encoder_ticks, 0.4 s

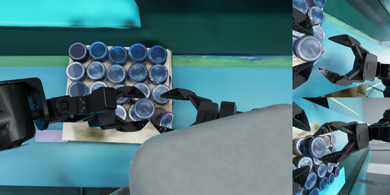R joints 17 -41 28 -128 -10 13 35, 249 36 217, 21 91 -35, 97 -23 0, 78. L joints 90 104 48 -134 44 8 -11, 254 70 213, 11 -78 -62, -99 -13 -1, 61. Camera 140 66 948, 19 0 -98, 0 -100 0
2245,1576,2371,587,1929,2195,2444,78,3074,3227,2591,518,2551,2142,1926,61

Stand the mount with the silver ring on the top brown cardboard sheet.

2289,1480,2231,691,1827,2060,2528,78,3188,3176,2517,374,2550,2159,2262,40
